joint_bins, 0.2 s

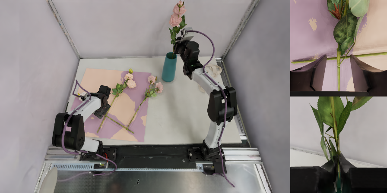R joints 16 109 89 23 -1 3, 577 -134 323, 96 29 6, 29 -95 -6, 3. L joints -10 82 45 -44 -26 -67, 243 313 46, 22 40 -89, 87 -49 -1, 47. Camera -180 22 962, 51 2 -86, 1 -100 -2

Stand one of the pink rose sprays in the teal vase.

128 133 121 134 128 128 0 129 129 126 131 128 129 135
